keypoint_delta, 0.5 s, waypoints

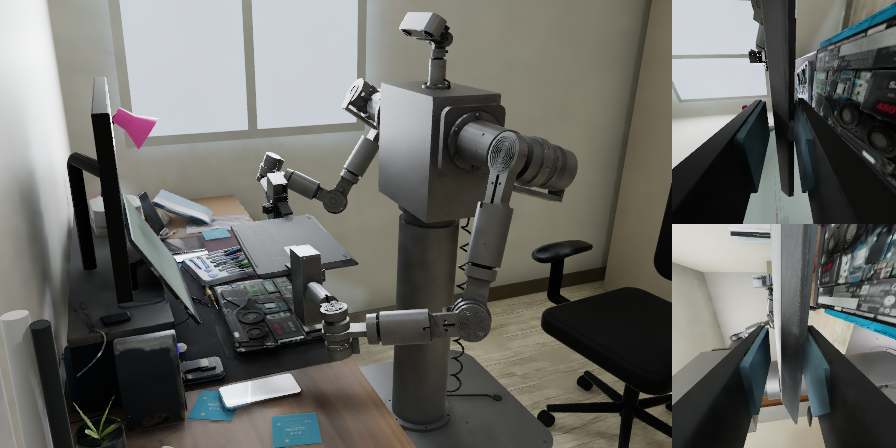R -141 564 1604, 33 14 -93, -3 99 13, 23. L -98 566 1239, -34 13 93, 5 99 -12, 18. Base. Camera 766, 0 34 94, 100 0 0

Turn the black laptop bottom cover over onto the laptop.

R480518481499560502490568530 L474516503512576469501557498 B500500500
